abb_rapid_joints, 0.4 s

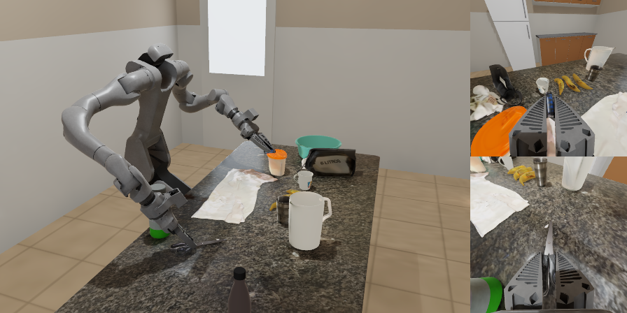R joints -126 -69 38 -91 33 -13 54, 368 -485 22, 42 40 -82, 69 -72 0, 33. L joints 104 44 -18 -152 -63 53 22, 464 191 167, 80 -26 -55, -32 -95 0, 17. Camera 970 -1665 829, -32 88 -34, 94 34 0
T_ROB_R: MoveAbsJ [-126.2,-68.8,37.8,-90.5,32.8,-13.1,53.8], vmax, fine, tool0;
T_ROB_R: g_MoveTo 32.8;
T_ROB_L: MoveAbsJ [103.6,43.7,-18.4,-152.3,-63.3,53.4,22.2], vmax, fine, tool0;
T_ROB_L: g_MoveTo 17.4;

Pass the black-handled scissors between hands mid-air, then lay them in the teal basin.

T_ROB_R: MoveAbsJ [-124.4,-67.5,37.2,-90.7,31.1,-13.6,54.9], vmax, fine, tool0;
T_ROB_R: g_MoveTo 27.0;
T_ROB_L: MoveAbsJ [106.7,42.7,-27.8,-148.8,-64.5,52.8,17.4], vmax, fine, tool0;
T_ROB_L: g_MoveTo 13.6;
